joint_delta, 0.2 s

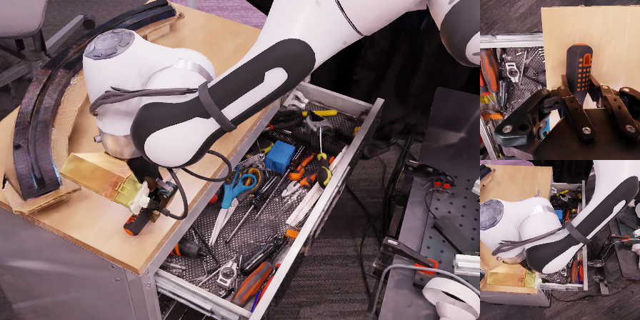R joints 41 37 -17 -91 13 125 115, 611 316 26, -3 -1 -100, 99 -10 -3, 28. Camera 199 846 827, 28 -63 -72, -91 -41 0

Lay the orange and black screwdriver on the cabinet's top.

R496517502512503517497472
